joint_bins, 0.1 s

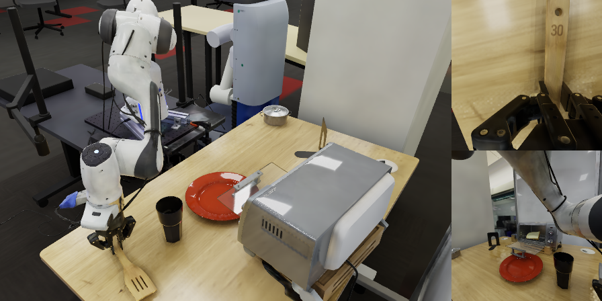R joints -39 57 -15 -85 16 137 -45, 411 -554 22, -7 1 -100, 27 96 -1, 21. Camera 1080 -918 808, -50 67 -55, 80 59 -1

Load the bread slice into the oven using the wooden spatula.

128 129 128 129 128 128 128 13
